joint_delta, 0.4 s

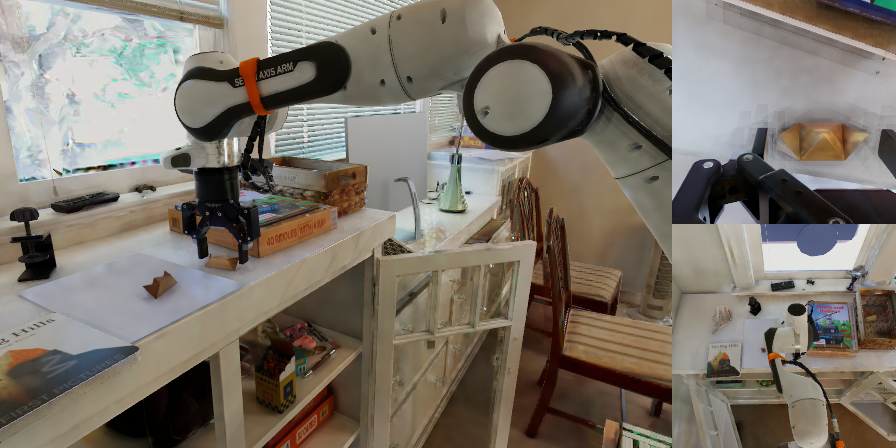R joints 4 37 1 -66 0 103 -100, 732 65 15, -3 1 -100, -97 -25 2, 82. Camera 146 558 303, 54 -79 -29, -82 -57 0

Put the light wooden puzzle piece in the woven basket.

R504487498467494531506500
